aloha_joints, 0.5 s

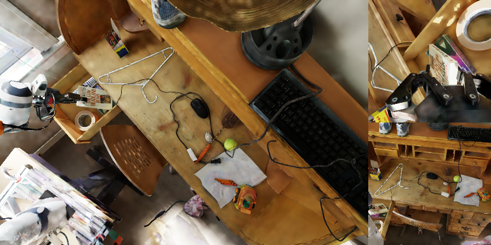R joints 30 39 9 -119 -69 132 58, 477 247 159, 37 -49 -79, -50 61 -61, 51. Camera 627 -287 1091, 7 5 -100, 58 -81 0
[0.519, 0.685, 0.159, -2.072, -1.197, 2.306, 1.010, 0.60]

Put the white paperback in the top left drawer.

[0.594, 0.871, 0.150, -1.949, -1.242, 2.306, 1.134, 0.88]
